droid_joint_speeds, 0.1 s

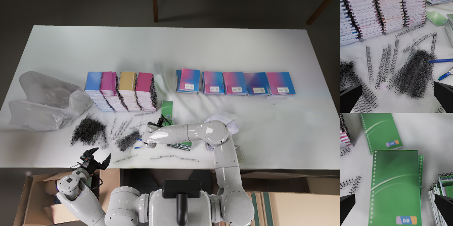R joints 2 -93 -23 -87 160 -27 -80, 417 81 130, 47 -18 -86, -36 -93 0, 90. L joints 121 -79 -152 -121 2 29 -82, 263 410 163, 75 -32 -58, -39 -92 0, 90. Camera 58 47 1235, 39 -1 -92, 0 -100 2

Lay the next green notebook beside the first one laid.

[-0.16, 0.04, -0.13, 0.24, -0.05, 0.15, 0.20, 0.00, 0.00, 0.00, 0.00, 0.00, 0.00, 0.00, 0.00, 0.00]
